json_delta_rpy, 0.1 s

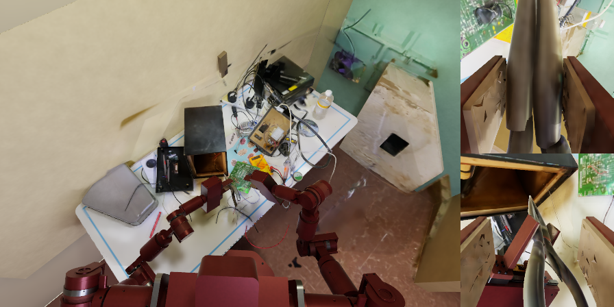R 436 -70 251, 47 59 -66, -32 -58 -75, 39. L 454 17 171, 62 -69 -36, 44 -7 89, 24. Camera 43 -8 1198, 48 2 -88, 4 -100 0

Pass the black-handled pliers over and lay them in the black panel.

{"right": {"position": {"x": 9.4, "y": -12.7, "z": -6.0}, "rotation": {"roll": -3.3, "pitch": -1.4, "yaw": 4.6}, "grip": 0.52}, "left": {"position": {"x": -7.5, "y": 27.2, "z": -5.8}, "rotation": {"roll": 7.2, "pitch": 0.5, "yaw": -2.0}, "grip": 0.00}}
